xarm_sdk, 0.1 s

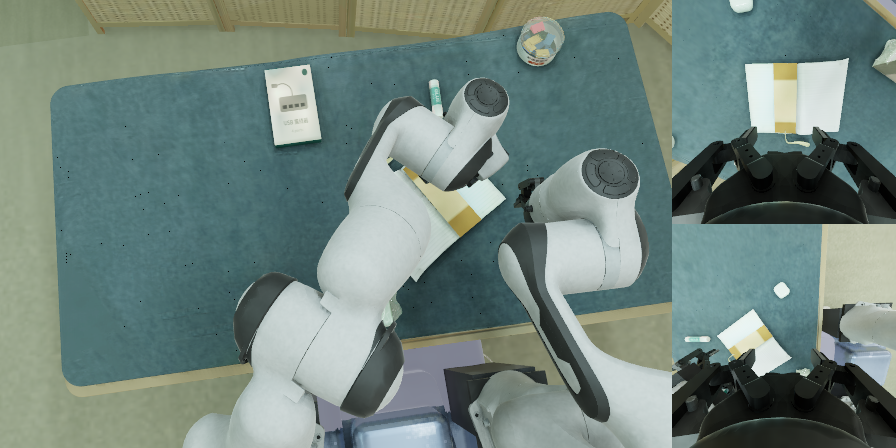R 330 -250 302, -2 1 -100, -100 3 2, 85. L 509 -163 168, -1 0 -100, -52 85 1, 85. Camera 172 109 1314, 20 -3 -98, -13 -99 0
right.set_servo_cartesian([330.0, -249.6, 301.8, 179.1, 0.4, -91.9])
right.set_gripper_position(849)
left.set_servo_cartesian([508.6, -163.4, 168.5, 179.6, -0.2, -148.4])
left.set_gripper_position(850)

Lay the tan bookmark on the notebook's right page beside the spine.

finish()
